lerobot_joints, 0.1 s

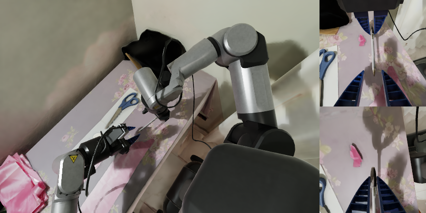R joints -113 -70 99 -113 73 -79 -102, 330 -205 85, -5 -16 -99, -96 27 0, 13. L joints -69 43 -50 -80 -62 -68 -22, 371 -64 99, -24 -78 -58, -96 30 0, 35. Camera 192 5 757, 22 -33 -92, -82 -57 1
{"right_j1.pos": -113.4, "right_j2.pos": -70.1, "right_j3.pos": 98.6, "right_j4.pos": -112.9, "right_j5.pos": 73.1, "right_j6.pos": -78.8, "right_j7.pos": -101.5, "right_grip.pos": 13, "left_j1.pos": -68.8, "left_j2.pos": 43.0, "left_j3.pos": -50.3, "left_j4.pos": -80.5, "left_j5.pos": -61.6, "left_j6.pos": -68.1, "left_j7.pos": -22.4, "left_grip.pos": 34}

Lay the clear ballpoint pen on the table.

{"right_j1.pos": -113.4, "right_j2.pos": -69.9, "right_j3.pos": 98.5, "right_j4.pos": -112.8, "right_j5.pos": 73.1, "right_j6.pos": -78.9, "right_j7.pos": -101.6, "right_grip.pos": 0, "left_j1.pos": -68.9, "left_j2.pos": 42.4, "left_j3.pos": -51.4, "left_j4.pos": -80.7, "left_j5.pos": -61.8, "left_j6.pos": -66.6, "left_j7.pos": -22.8, "left_grip.pos": 33}
